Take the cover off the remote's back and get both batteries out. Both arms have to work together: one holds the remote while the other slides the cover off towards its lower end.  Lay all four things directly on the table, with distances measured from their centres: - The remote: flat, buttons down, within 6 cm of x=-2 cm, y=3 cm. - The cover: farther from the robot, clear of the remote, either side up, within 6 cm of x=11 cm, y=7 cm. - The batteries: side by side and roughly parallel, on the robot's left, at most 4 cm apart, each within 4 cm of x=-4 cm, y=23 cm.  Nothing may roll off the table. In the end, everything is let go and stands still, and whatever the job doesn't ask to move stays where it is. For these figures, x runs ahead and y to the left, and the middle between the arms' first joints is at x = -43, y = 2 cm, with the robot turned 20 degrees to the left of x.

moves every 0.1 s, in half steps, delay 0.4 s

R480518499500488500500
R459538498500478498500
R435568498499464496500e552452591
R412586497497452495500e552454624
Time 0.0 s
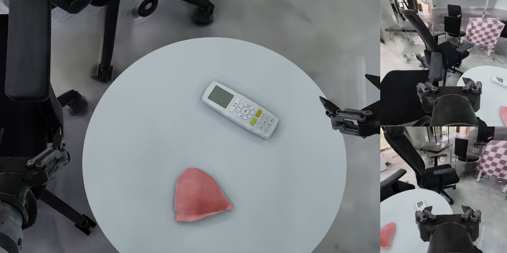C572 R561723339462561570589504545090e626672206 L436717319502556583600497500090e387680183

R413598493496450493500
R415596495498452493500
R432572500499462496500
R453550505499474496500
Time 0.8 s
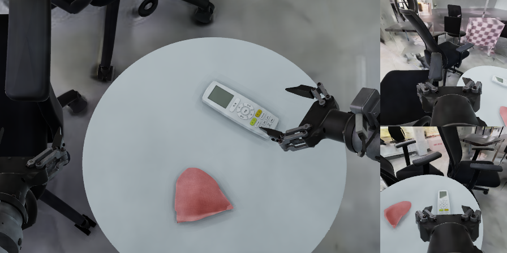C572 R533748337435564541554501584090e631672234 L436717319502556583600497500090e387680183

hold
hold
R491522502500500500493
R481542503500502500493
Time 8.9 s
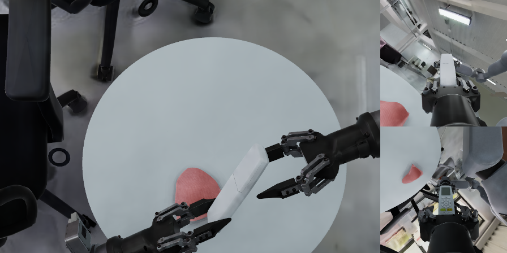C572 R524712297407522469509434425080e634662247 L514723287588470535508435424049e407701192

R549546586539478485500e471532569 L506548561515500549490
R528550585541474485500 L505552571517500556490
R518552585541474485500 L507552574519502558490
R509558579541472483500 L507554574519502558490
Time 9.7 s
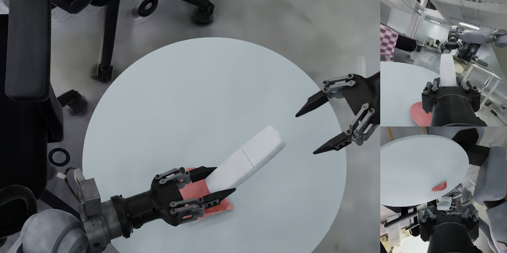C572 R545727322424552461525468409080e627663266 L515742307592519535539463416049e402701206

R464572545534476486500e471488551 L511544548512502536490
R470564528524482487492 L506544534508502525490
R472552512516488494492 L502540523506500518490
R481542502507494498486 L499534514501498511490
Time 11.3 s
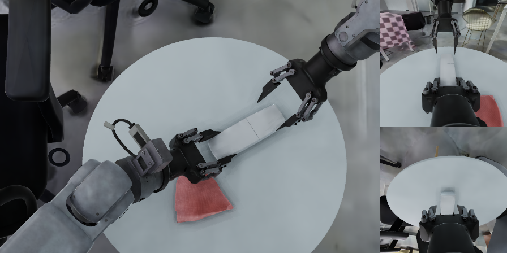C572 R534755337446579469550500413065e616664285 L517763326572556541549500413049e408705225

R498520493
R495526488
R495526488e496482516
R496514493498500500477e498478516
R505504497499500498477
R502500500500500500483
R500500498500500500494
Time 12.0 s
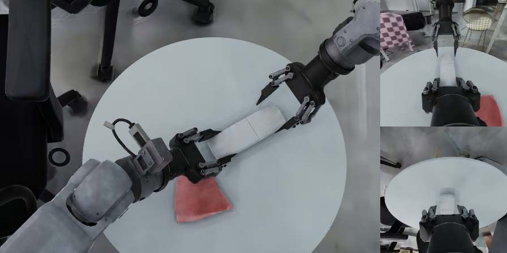C572 R533759336446578470549501413065e615664285 L517763326572556541549500413049e408705226

R499500498500500500494
R499500498500500500494
R499500498500500500504
hold
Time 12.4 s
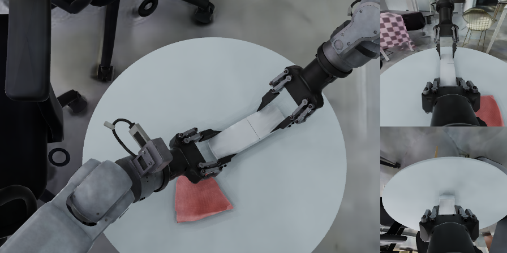C572 R534760336447579470549500413048e615662287 L517763326572556541549500413049e408705226

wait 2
R504500501
R507500504
R515500508
R520500511e498474516
R525500516e498468518
R531500518
R525490516
R516482510
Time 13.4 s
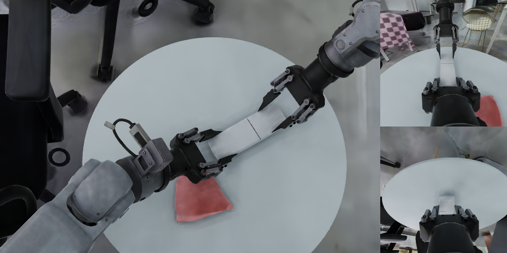C572 R534759336446578469550500413048e615661287 L517763325572556541549500413049e408705226

R512472511e504472507
R506468508e506466510
R503480505
R500494502
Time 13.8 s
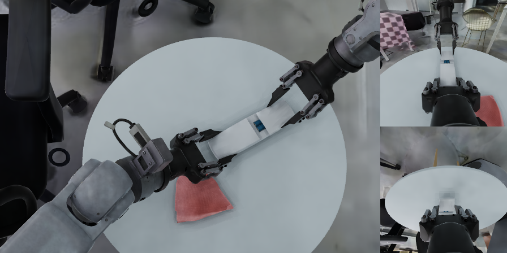C572 R539758339447579469550500413048e616656289 L517763325572556541549499413049e408705226

hold
R497498503
R497498503
R497498503
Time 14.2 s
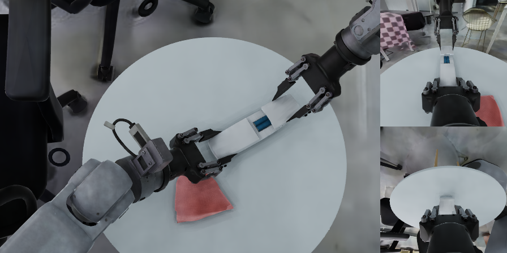C572 R541754339447579470550500413048e617653290 L517763326572556541549500413049e408705226

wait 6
R485500513500514500500 L500500500500500500524
R470502523500528500500 L500500500500500500524
R446502534500544502500 L500500500500500500521
R429504544498556501500 L498502500500500500508
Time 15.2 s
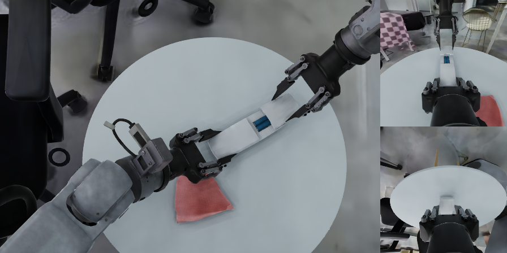C572 R540754340447579470550500413048e617653289 L517763326572556541549500413049e408705226

R421508546498560501500
R419512546500560502500
R432524533500548502500
R444534519500536502500
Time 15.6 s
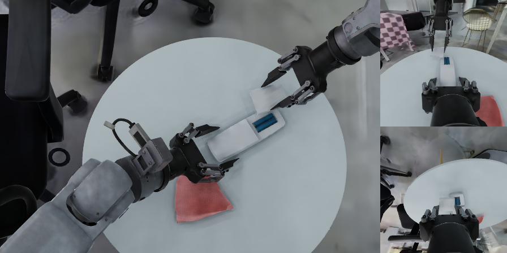C572 R531755349440579488519500402048e617654288 L517763326572556541549500413071e408705226

R469534509498520500500
R484526496498506500500
R498512501 Le494496507
R500506498 Le494496507
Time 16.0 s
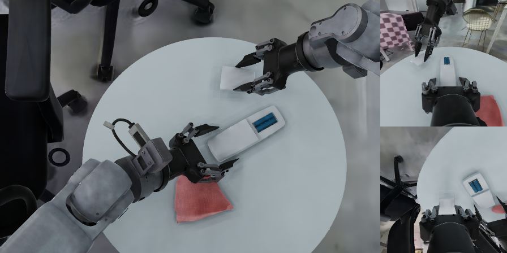C572 R519759359440579512481501402048e616658287 L517763326572556541550500413072e407705226

R499502498
hold
hold
hold
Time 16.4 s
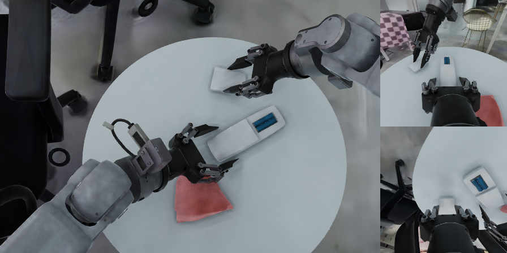C572 R517762359440579513479500402048e615661288 L516763326572556541550500413072e407704226

hold
R500500500500500500515 L491480494
R500500500500500500515 L480462489
R503478495500506500512 L460444486505492497500
R509456490498512500500 L449434483506484491500
R522456468495534495500 L426432475510468484500
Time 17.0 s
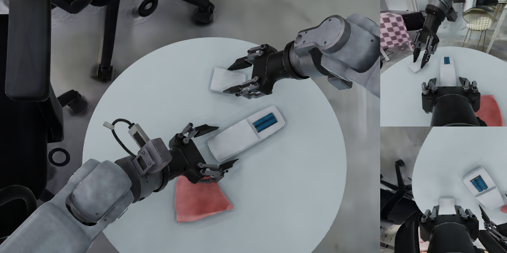C572 R517763359440579513479500402050e615661287 L516762325572556541549499413072e405703224

R535468451494552490500 L409426477515456481500
R538480423492558490500 L396444464512452486506e464452370
R536480422492560492500 L390452462511450490506e472446382
R533486424490558491500 L386462460508450494507
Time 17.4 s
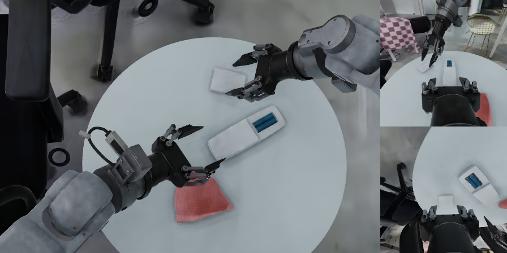C572 R521757359444580521464500407062e620659282 L505749324569549553560501420072e399699213

R534494430492554492500 L384468459506450493500
R522504446493540494491 L384470461505450495507
R516512461495528495491e498504500 L382474461503450497506
R506506483499514498494e498496508 L390474462503452497508
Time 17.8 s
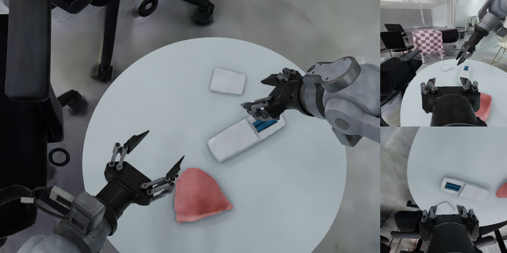C572 R531754346465586537426499433062e627658272 L482740318548539579585501447078e394690190

R498502491 L395476466502456499505
L424482475502468499505
L447486483502476499500
L473492491502488499500
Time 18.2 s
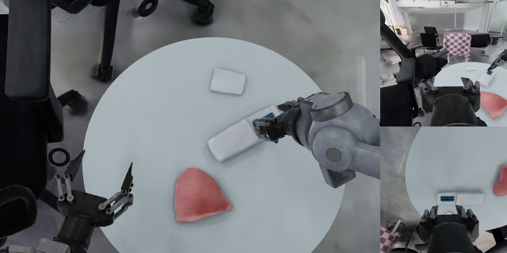C572 R535756337477588541413500451054e628659269 L458734311517535592598501481085e394682174

L493496496
hold
hold
hold
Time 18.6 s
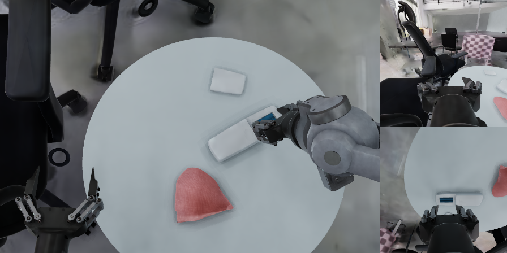C572 R535756337477588541413500451054e628659270 L447731307501533594600500499089e396678167

R502514499
R505528497500502500500
R505534495
R503526497
R502514500500500500483
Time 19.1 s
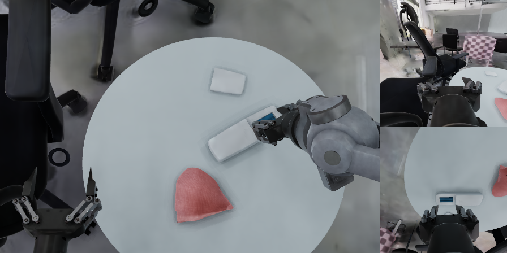C572 R535756338477588542413500451054e628659270 L447731307501533595600500499089e396678167

R502508499500500500483
R502506499498500500487
R502504499
hold
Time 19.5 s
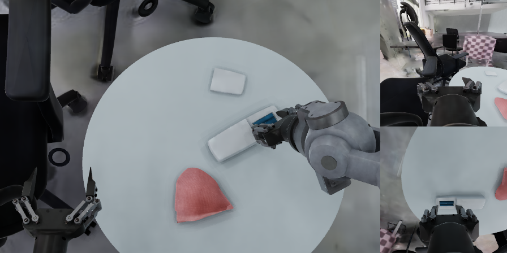C572 R535760337477588542413500451049e627660270 L447731307501533595600500499089e396678167

hold
hold
R500490500
R498478500
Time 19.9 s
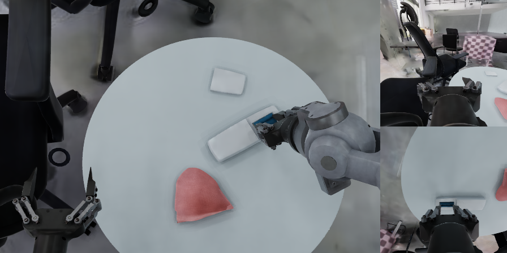C572 R535761337477588541413500451036e627660270 L447731307501533595600500499089e396678167

R500462502
R498452501
R497466503
R495484503e502488507
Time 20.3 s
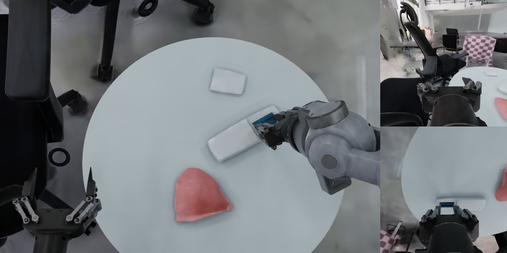C572 R536759337478589540413500452036e628660270 L447731307501533595600500499089e396678167

Re501490506
hold
hold
hold
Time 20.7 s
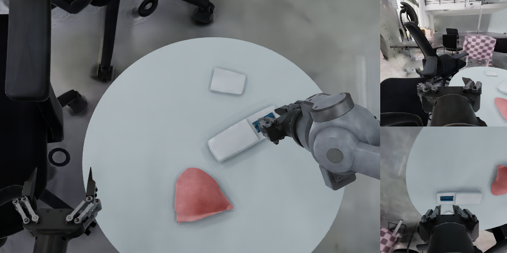C572 R536754337477588541413500452036e629657269 L447731307501533595600500499089e396678167

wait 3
R500522498500500500517
R502542499500500500517
R505538497500500500512
R504528499
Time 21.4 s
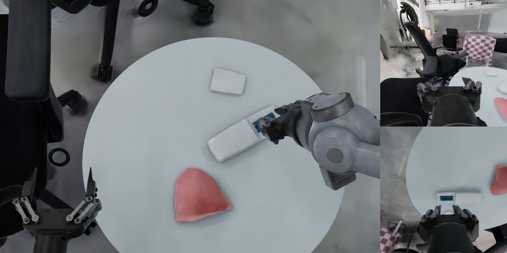C572 R535753337477588541413500451036e628657270 L447731307501533595600500499089e396678167

R502522500
R500518498498500500484
R502508500498500500484
R500504500500500500488
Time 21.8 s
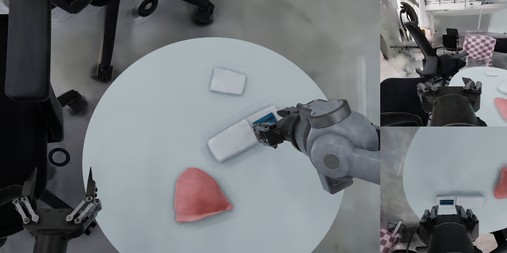C572 R536759337477588542413500452053e628659270 L447731307501533595600500499089e396678167

hold
hold
hold
hold
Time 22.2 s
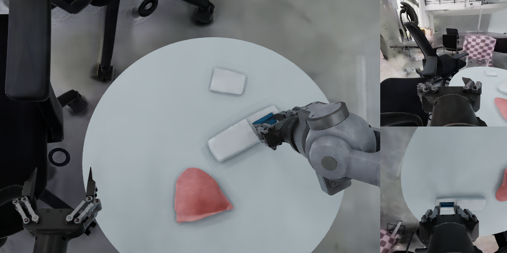C572 R536761337477588541413500452037e627659271 L447731307501533595600500499089e396678167

R502490500
R502480500
R500462500
R496450501
R495464503
R495484505
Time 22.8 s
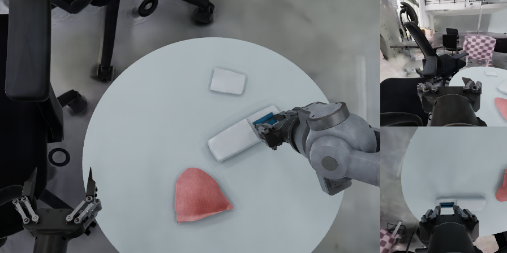C572 R536760337477588541413500452037e628659270 L447731307501533595600500499089e396678167

R498496501
R500496502
R500496502
R498496501
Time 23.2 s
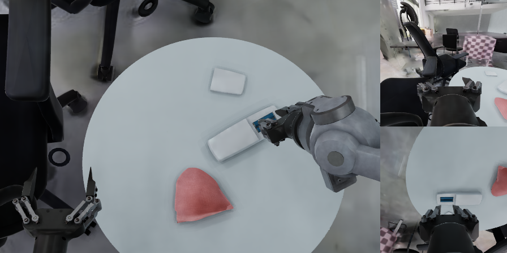C572 R536754337477588541413500452037e629657270 L447731307501533595600500499089e396678167

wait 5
R500522500500500500517
R500542502500500500517
R505540497499500498512
R507528498
R504524499
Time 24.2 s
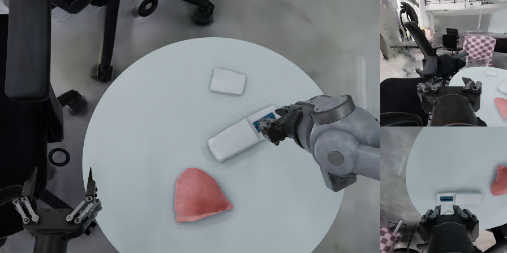C572 R535754338477588542413500451041e628657270 L447731307501533595600500499089e396678167

R504520499498502500483
R505510497498502500483
R502504499500500500488
R502504500500500500494
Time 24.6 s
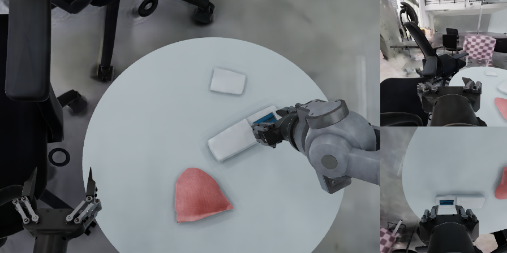C572 R535760338477588542413500451053e627659271 L447731307501533595600500499089e396678167

R502504499500500500494
R504504499500500500494
R502492499500500500504
R502480499
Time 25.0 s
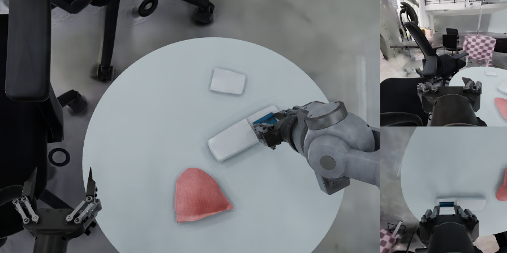C572 R535761337477588541413500452043e627660271 L447731307501533595600500499089e396678167

R500462500
R497452503
R495466505
R495486503
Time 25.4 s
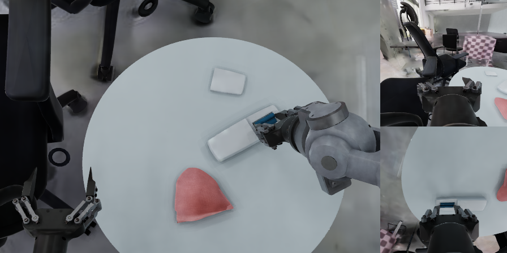C572 R536760337478589541412500452043e628659270 L447731307501533595600500499089e396678167

R498496501
R498496501
hold
hold
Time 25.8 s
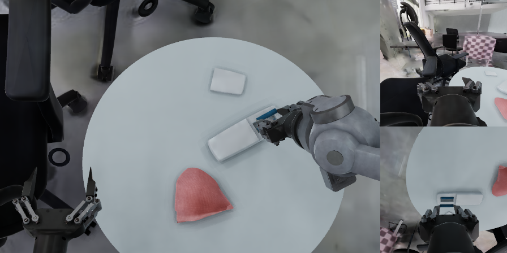C572 R536754337478588541412500452043e628657270 L447731307501533595600500499089e396678167

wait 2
R476496498500498500500
R451494496500494500500
R411490493500490502500
R391488492500488500500
R372490491500486502500
R371496495500486502500
R374502494500486500500e410532574
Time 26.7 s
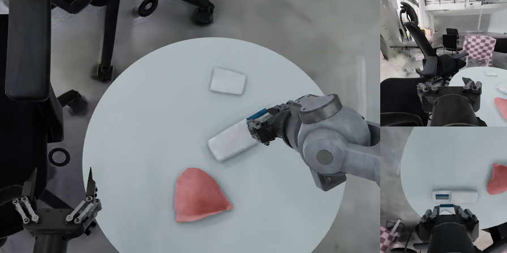C572 R527753336477588540414501449043e623662275 L447731307501533595600500499089e396678167

R374506494500486500500e403520577
R377506496502484499500
R380508495500486498500
R396518495500488498500
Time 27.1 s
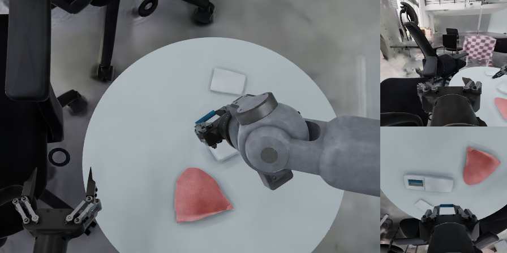C572 R500752334471588537420499440043e608672287 L447731307501533595600500499089e396678167

R412526499500490500500e417494545
R446540501e441482537
R470544505
R489540503500498498500
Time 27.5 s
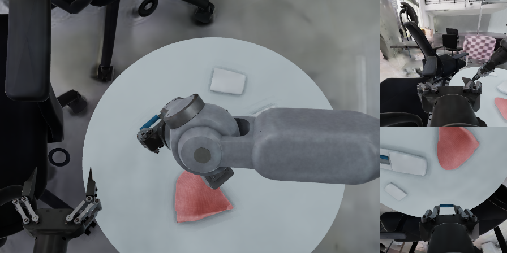C572 R475752333468588535427500432043e590675299 L447731307501533595600500499089e396678167

R494530499
R502518500e491488510
R502510499e493486511
R501502502
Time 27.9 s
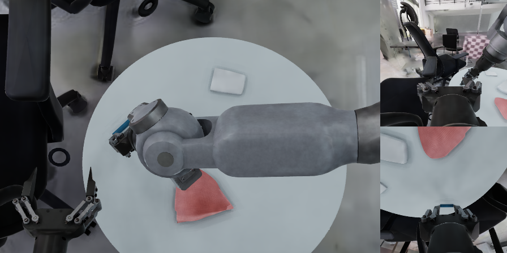C572 R467759332466588533429500430043e580675304 L447731307501533595600500499089e396678167

hold
hold
hold
hold
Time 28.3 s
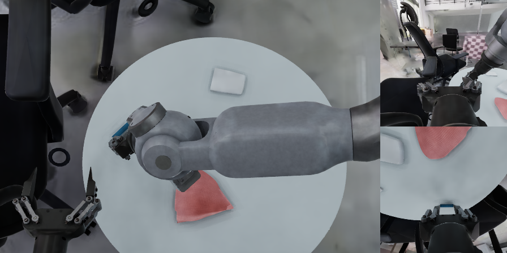C572 R467761332467588534429500430043e579674305 L447731307501533595600500499089e396678167

hold
hold
R500504500
R500506500
R500506500500500498514
R500504500500500498511e494492507
R502502500500500500508e497492505
R503498503
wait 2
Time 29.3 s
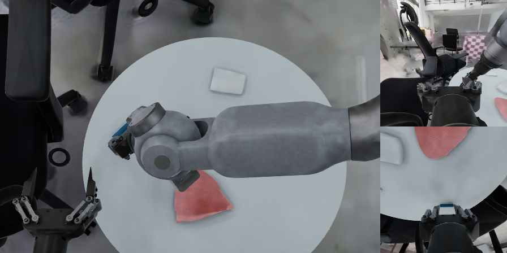C572 R467762332467588533429500430052e578674305 L447731307501533595600500499089e396678167

hold
R504470501
R510442500
R555444503502506500500
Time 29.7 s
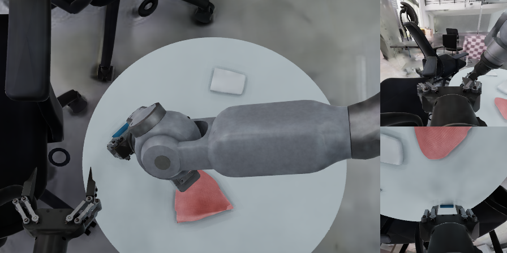C572 R467762333467588533429500430053e579672305 L447731307501533595600500499089e396678167

R602464503500512500500e591458483
R633486502498516500500e611456466
R634490500500514502500
R632498498500514502500
R631500495498514500500
